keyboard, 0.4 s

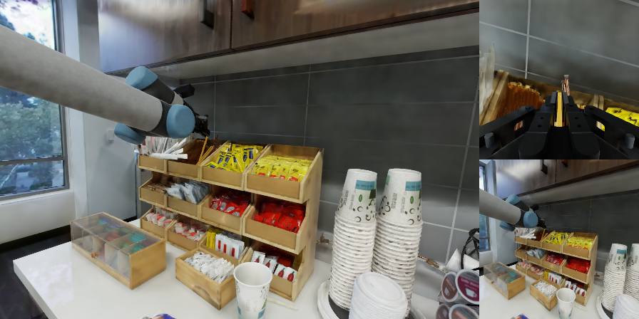R -124 29 838, 50 48 72, 87 -23 -45, 6. Camera 442, 1 15 99, 100 -4 0

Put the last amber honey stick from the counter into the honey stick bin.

> r1 s1 z15
